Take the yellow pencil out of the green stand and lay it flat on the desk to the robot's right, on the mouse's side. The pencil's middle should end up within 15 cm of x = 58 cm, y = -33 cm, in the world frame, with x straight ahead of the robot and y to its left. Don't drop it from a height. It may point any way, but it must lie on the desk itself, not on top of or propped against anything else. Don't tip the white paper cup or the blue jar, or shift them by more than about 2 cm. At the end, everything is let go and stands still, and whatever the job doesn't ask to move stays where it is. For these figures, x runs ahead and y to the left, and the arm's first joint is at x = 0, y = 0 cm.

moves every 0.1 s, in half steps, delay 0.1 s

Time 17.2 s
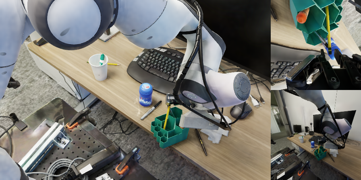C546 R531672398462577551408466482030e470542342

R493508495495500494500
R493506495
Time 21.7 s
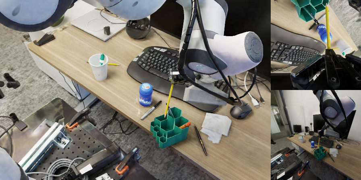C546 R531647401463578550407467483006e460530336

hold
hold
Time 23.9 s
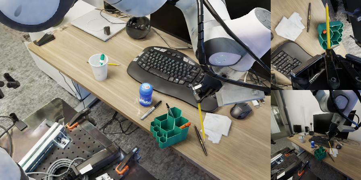C546 R551650379479596518407486467006e461532337

R570550450478476480494
R568556450478474480494
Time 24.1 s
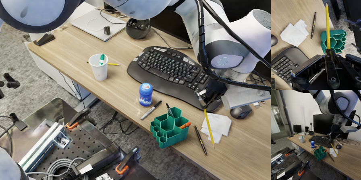C546 R555653375484598512408490463006e463533338

R570560450476474480494
R566560452478476482494
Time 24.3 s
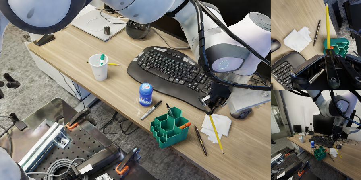C546 R559656371489599506409493458006e464535340

R564568452476476482494
R564574452476474480494
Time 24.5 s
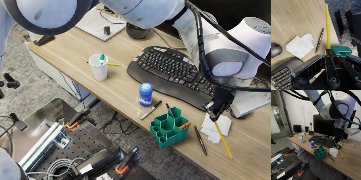C546 R563660368495600500411495454006e465537341

R558570457476476482494
R555578459476476482494
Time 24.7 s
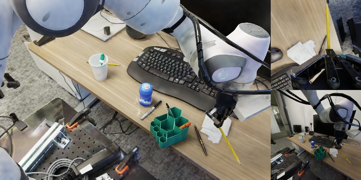C546 R567664364500600494414497450006e467539343

R551584459474474480494
R547582462476476482494
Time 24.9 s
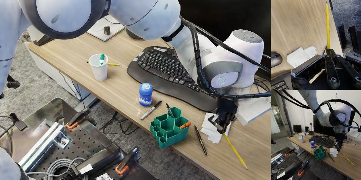C546 R570669362506599489416499445006e468542345

R539590464476476482494
R533596465474476480494
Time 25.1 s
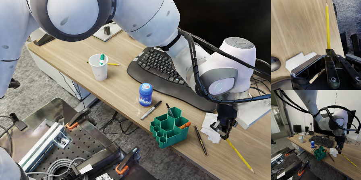C546 R573675360512598484420500441006e470546348

R529594467476478480494
R522590472478484484494
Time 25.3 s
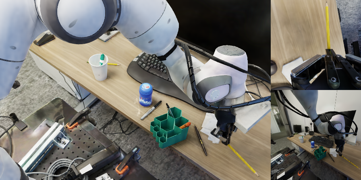C546 R576681358518596480423501436006e471550351

R518580478485490489494
R517566482487492493494
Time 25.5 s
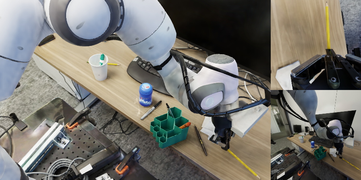C546 R576687357523594476427501432006e472554354

R517554484490496495494
R519542486492496495494
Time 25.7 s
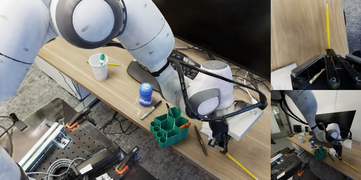C546 R576692356525593475428500430006e472557356

R519536488493498495494
R517534490
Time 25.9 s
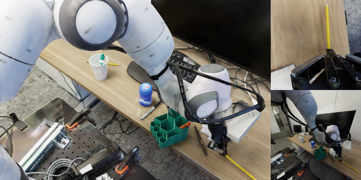C546 R576694356526593474429500429006e473559357

R515532491
R515532491
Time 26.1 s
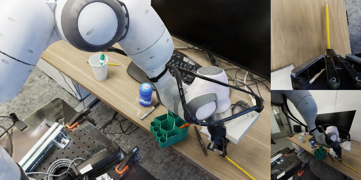C546 R576696356527593474430501429006e473560357

R515532493
R515530493
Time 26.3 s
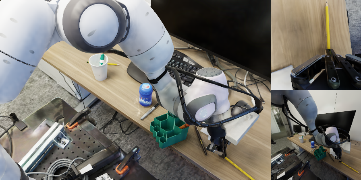C546 R576697355528592474430501429006e473562358

R515526493
R515520493
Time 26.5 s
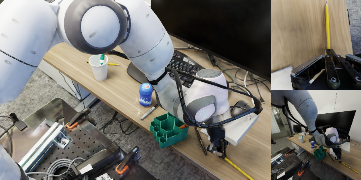C546 R577698355528592473430501429006e473562358

R513516493
R513514493
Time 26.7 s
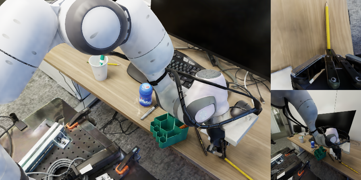C546 R577699355528592473430501429006e474563358

R511514491
R509510491
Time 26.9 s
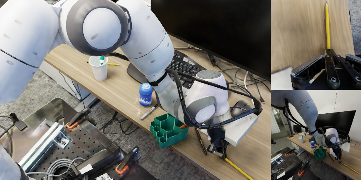C546 R577699355528592473430501429006e474564358

R505508493
R502502496
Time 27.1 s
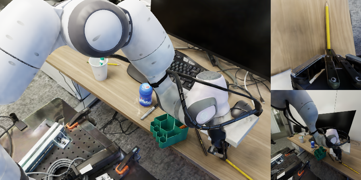C546 R578700355529592472429501429006e474565359

hold
hold
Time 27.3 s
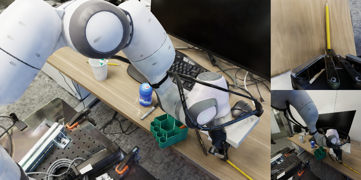C546 R579701354529592472429501429006e475566359

R496498500
R496498502
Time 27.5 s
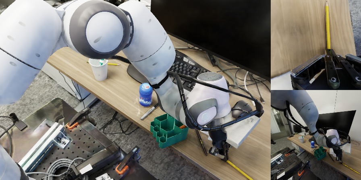C546 R579701354529592472429500429006e475566358

R496498502
R496498502
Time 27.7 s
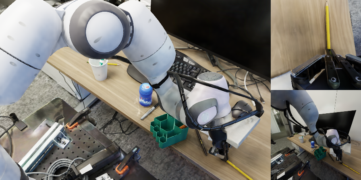C546 R579701354528592472429500429006e475566358

R496498502
R496498502
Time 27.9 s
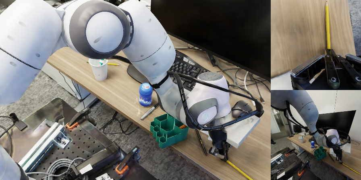C546 R579701354528592472429500429006e475566358

R496498502
R496498502
R496498502
R496498502
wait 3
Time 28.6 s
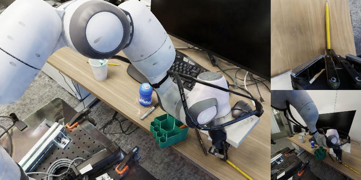C546 R579701355528592472429500429006e475566358

hold
R498498498500500502518
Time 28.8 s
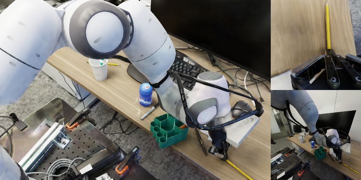C546 R579701355528592472429500430006e475566358

R498500498500500500518
R500500498500500500517
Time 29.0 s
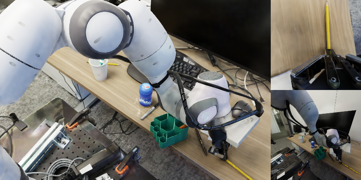C546 R578701355528592472429500430011e475566358

R500500498500500500509
hold
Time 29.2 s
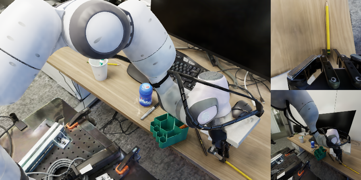C546 R578701355527592472429500430024e475565358

hold
hold
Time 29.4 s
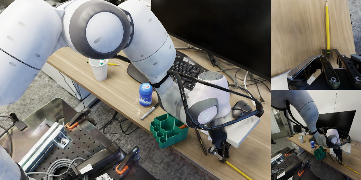C546 R578701354527592472429500430024e475565358

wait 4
R500482500500500500516
R500464500500500500516
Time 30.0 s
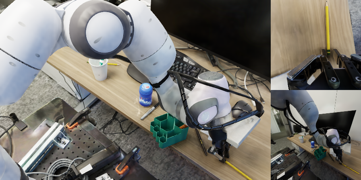C546 R579701354527592472429500430026e475565358

R500428498500500500540
R498396496500500500540
